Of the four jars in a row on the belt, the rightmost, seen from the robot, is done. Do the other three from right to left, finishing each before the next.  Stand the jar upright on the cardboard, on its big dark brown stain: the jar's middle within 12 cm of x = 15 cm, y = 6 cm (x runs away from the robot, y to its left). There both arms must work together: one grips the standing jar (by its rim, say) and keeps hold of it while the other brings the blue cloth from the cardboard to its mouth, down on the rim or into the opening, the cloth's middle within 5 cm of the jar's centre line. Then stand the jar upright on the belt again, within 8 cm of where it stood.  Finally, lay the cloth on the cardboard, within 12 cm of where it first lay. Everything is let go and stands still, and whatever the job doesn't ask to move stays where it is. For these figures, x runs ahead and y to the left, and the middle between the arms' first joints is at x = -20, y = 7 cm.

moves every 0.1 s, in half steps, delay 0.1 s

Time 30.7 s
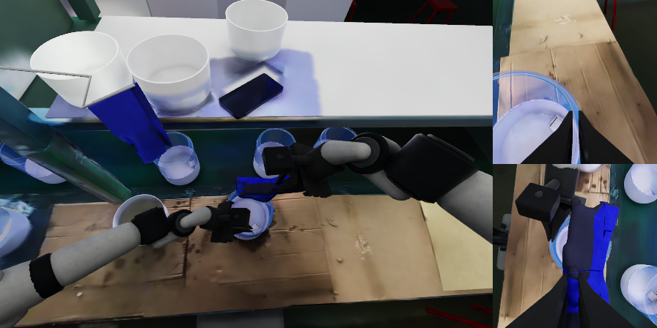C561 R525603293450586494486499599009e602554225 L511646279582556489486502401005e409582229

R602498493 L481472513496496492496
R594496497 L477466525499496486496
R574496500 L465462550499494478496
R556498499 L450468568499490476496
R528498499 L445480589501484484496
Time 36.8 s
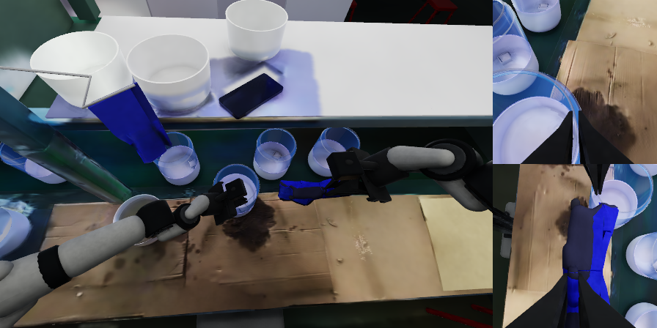C561 R549602291450586494487499599009e605553208 L508646300578557527530504405004e410583232

L502504496
L500504496
L500502496
L500502496
hold
L498504498
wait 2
L500502498498500500514
L500502498498500500514
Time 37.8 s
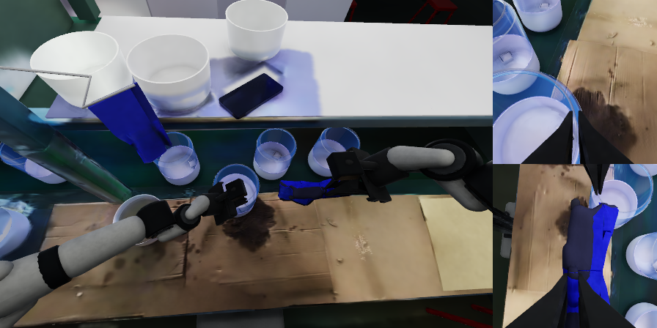C561 R549602291450586494487499599009e605553208 L508646300577557527530505405004e410583233

L500502498500502500512
L502496502
L504494502
L504496500
L502496502
L502500502
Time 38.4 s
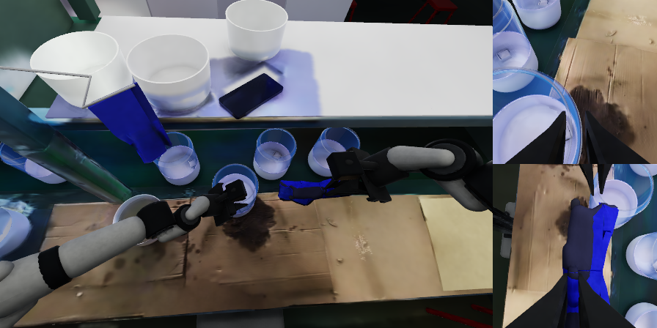C561 R549602291450586494487499599009e605553208 L507646299577558527530504405017e410583232

L502502502
L500504502
L498502504
L498502504
L498502504
L498502504
L498502504
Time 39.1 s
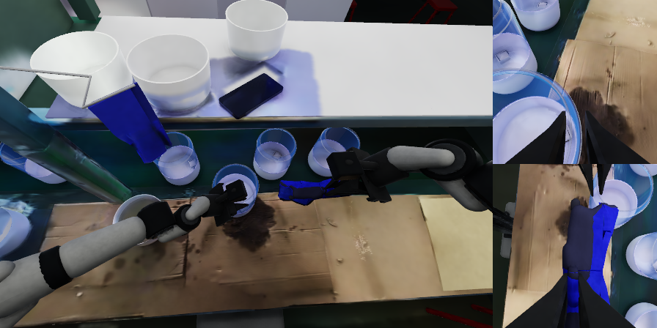C561 R549602291450586494487499599009e605553208 L508646299578557527530504405017e410584233

hold
hold
hold
hold
L500502500500500500483
L500502500500500500483
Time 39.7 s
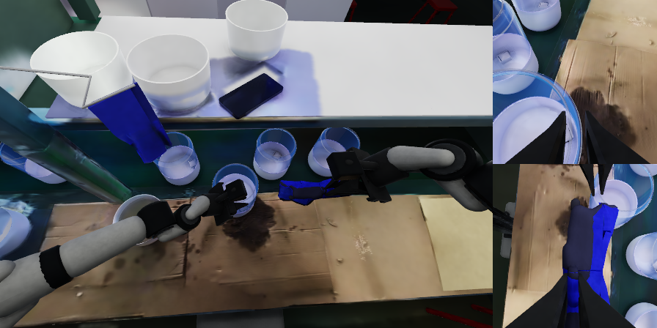C561 R549602291450586494487499599009e605553208 L508646300578557527530504405017e410584233

L500502498498500500493
L500500500498500500494
L500500500500500500494
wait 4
R500500502 L496486500498498496494
R498502502 L492472502496500492494
L479462515499502486494
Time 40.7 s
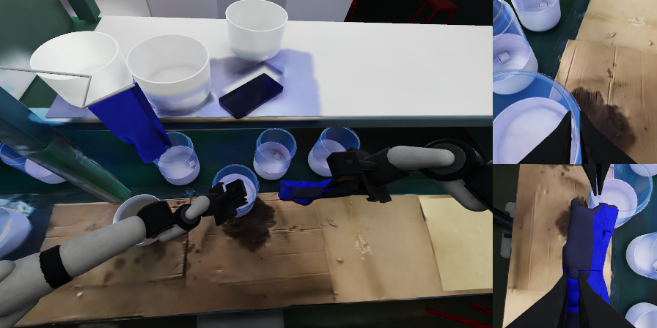C561 R549602291450586494487499599009e605553208 L507646299578557526530502405007e410584232

L470454531505502480494
L457454556509504476494
L448460571509506476495
L455472590507506484500
L471480597504508492500
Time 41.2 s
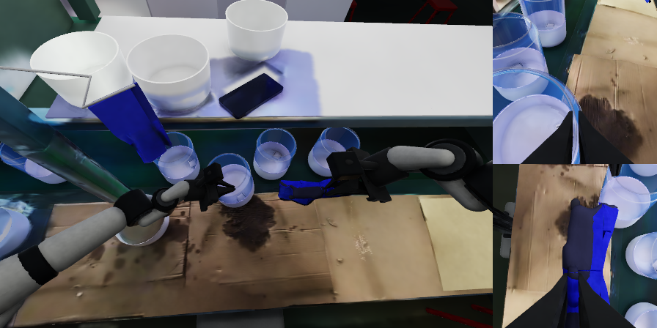C561 R549602291450586494487499599009e605553208 L497641310586545523526499404004e409584231

L499480590504512496500
L514482583504512500496
L524496569504510508496
L531502562503508512496
L531504554503508514496
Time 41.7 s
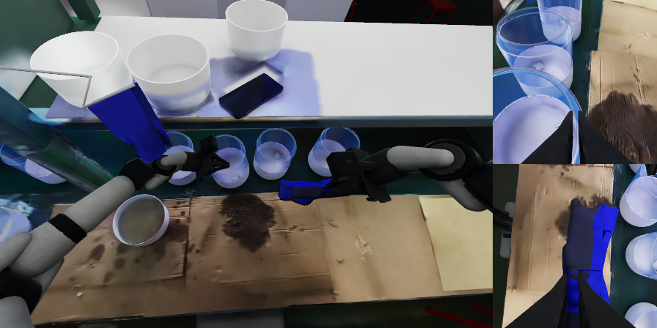C561 R549603291450586494487499599009e605553208 L494644330586548517521498402004e415592243

L532502548503508514496
L528498533503506510496
L519502521504502508496
L507504510
L500508508
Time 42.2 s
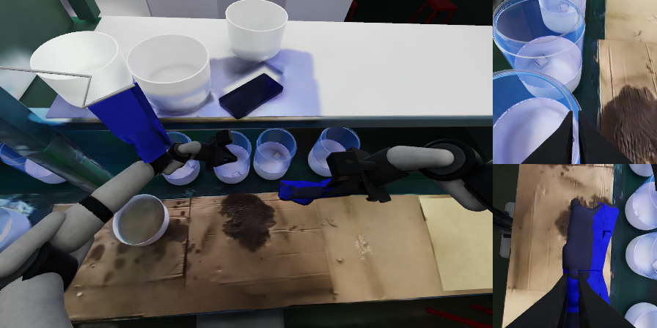C561 R549603291450586494487499599009e605553208 L500648337582556513517499401004e423595251

L496504506
L496502506
L496502506
L496502504
L496502504
L496502504
L496502504
L496502504
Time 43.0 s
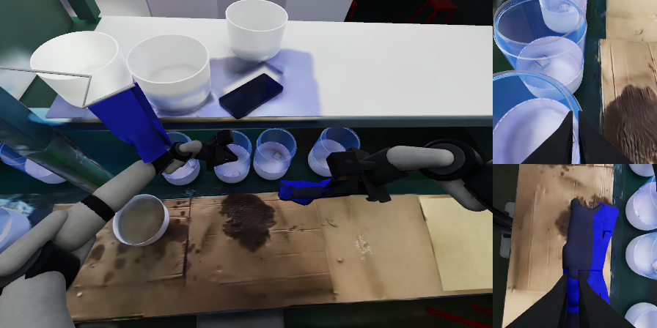C561 R549603291450586494487499599009e605553208 L500648337582556513516500401004e423595252

L496500504
L496502504
L498502502
L498500502
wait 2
L500500500500500500530
L500500500500500500530
L502498498498500500523
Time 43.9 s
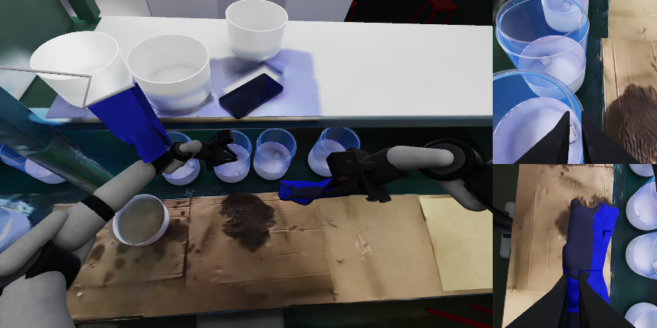C561 R549603291450586494487499599009e605553208 L499649338581556515517501401019e423595252

L506492496500502498505
L506492496
L506494498
L504494500
L500488498500502494500
L496480498503502488500
L482470499503496482500
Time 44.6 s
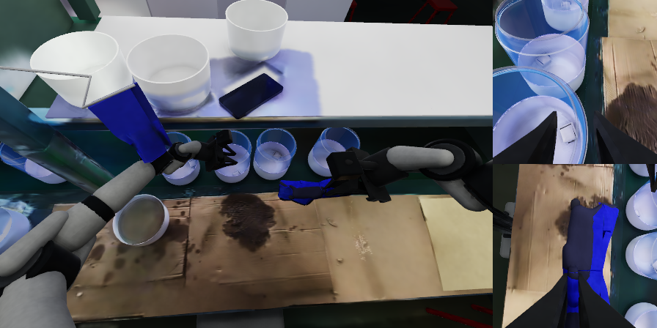C561 R549603291450586494487499599009e605553208 L499648338582555514517501401032e422595251

L470468498503492478500
L434478499503480482500
L402488501503468488500
L382496502502462492500
L382496502502462494500
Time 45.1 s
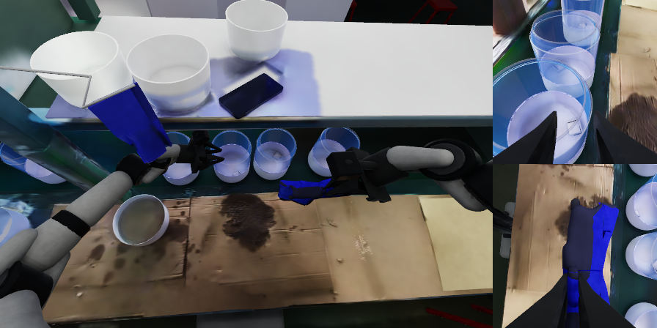C561 R549603291450586494487499599009e605553208 L485643338586543529532501405032e415594243

L386496500500464498500
L388496500498464502500
L396498503498466504500
L406502501496468504500
L450512501494480506500
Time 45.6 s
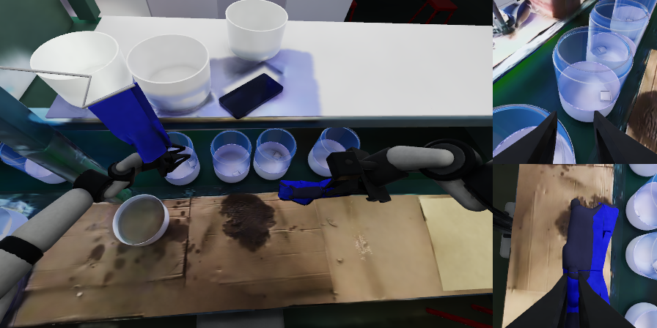C561 R549603291450586494487499599009e605553208 L457641339573543554559501419032e408587232

L486520505492492508500
L508514504494500506500
L508504504
hold
L494504500
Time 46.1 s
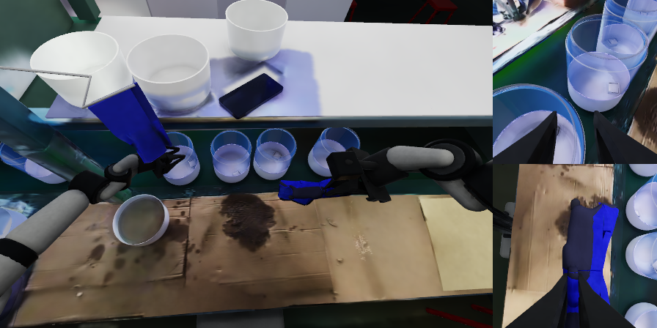C561 R549603291450586494487499599009e605553208 L454644339569547556563499423032e407586231

L496504500
L496504500
L498502502
L498502502
hold
hold
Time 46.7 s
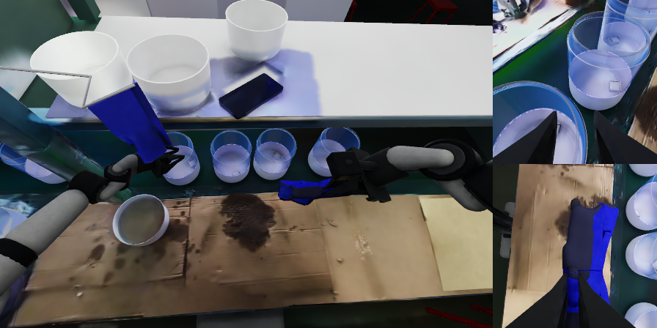C561 R549603291450586494487499599009e605553208 L454644339568548556564500423032e407586231

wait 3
L500504498498498502500
L498508496496498506500
L504514498494500508500
L510516505494500508500
L516518507494502506500
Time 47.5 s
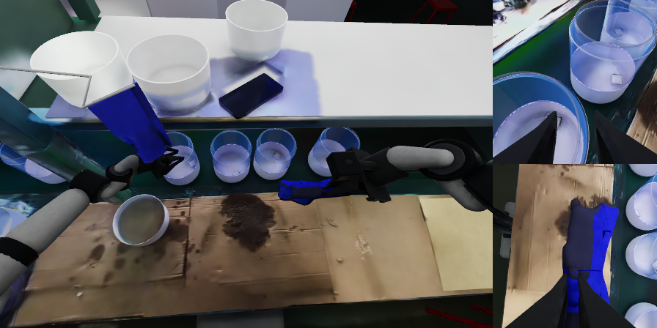C561 R549603291450586494487499599009e605553208 L453647339565553555565500424032e408586231

L510520507494500508500
L506512502
L506500500
L502498500502502498467
L502498500502502498467
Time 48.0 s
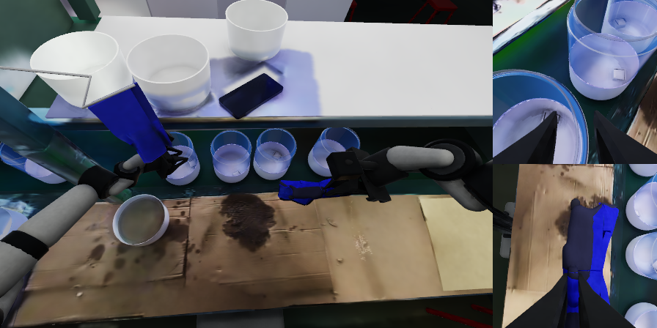C561 R549603291450586494487499599009e605553208 L455650340562557553565500424026e409587234

L502498500502500500481
L500498500500500500491
L502498500500500500491
L502500498500500500491
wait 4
L498486498502500498491
L498470496502500496491
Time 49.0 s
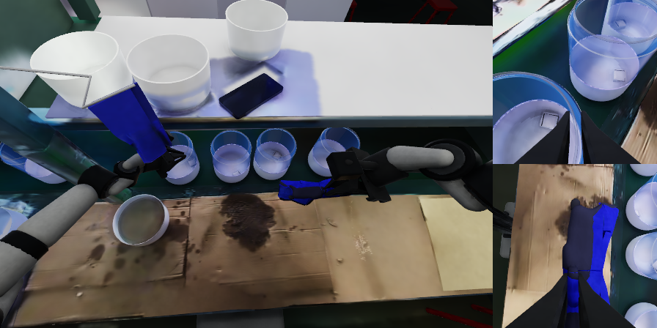C561 R549603291450586494487499599009e605553208 L455649340563557554565500424010e409587233

L497460476507506490491
L498452460513510485492
L503450436517516481493
L506456420515518481493
L517470411507522486493
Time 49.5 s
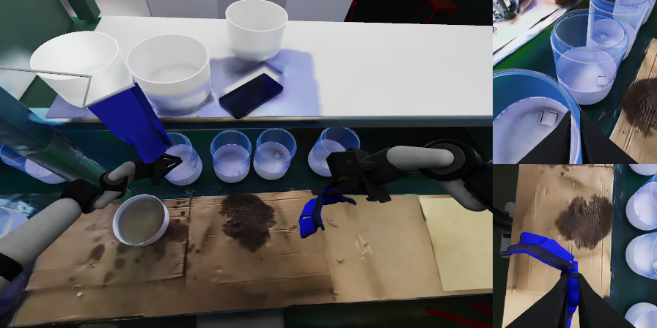C561 R549603291450586494487499599009e605553208 L455642330572546552559501419008e406582225

L525482411502524494493
L536482416504526498493
L544482418504526498493
L550486422504526500493
L556486425504528500493
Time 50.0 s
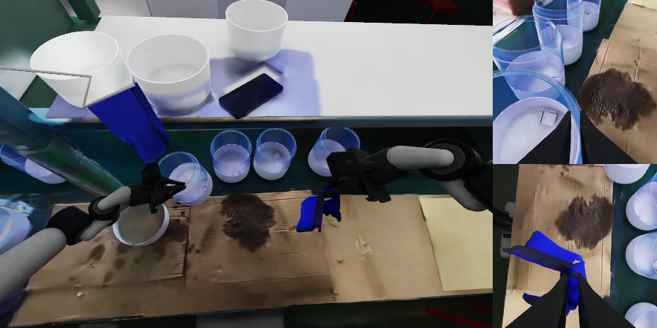C561 R549603291450586494487499599009e605553208 L463641307583543537542498409008e404575215

L568482431504530498493
L575482434504532498493
L587484440504532498493
L595484447504534498493
R484500501 L607488453502536498493
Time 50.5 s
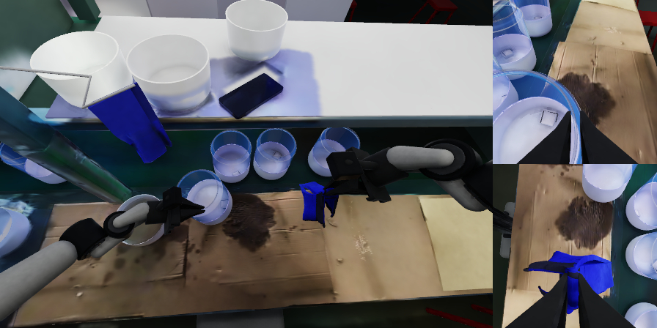C561 R549603291450586494487499599009e605553209 L480641290589543516519499402008e405573214

R470500502 L614488456502538498493
R440500501 L608496461502534506493
R418500500 L598504469503528514493
R394498501 L577508480505520518493
R386494502 L563506487505516516493
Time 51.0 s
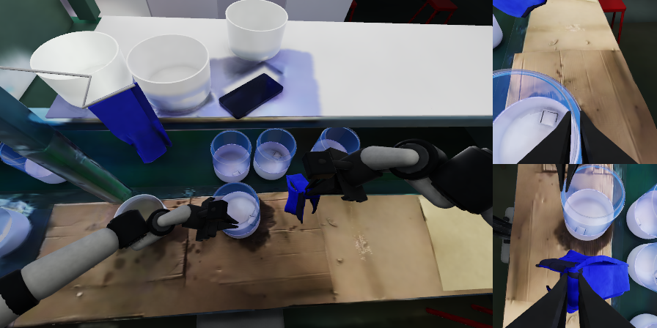C561 R537605292450586494488501599009e605554216 L503644281586550494494498400008e406580223

R388494500 L540510494505510510493
R396494499 L526516497506506506493
R422494500 L512518499
R440494501 L504516500
R474494505 L502508502e504496506
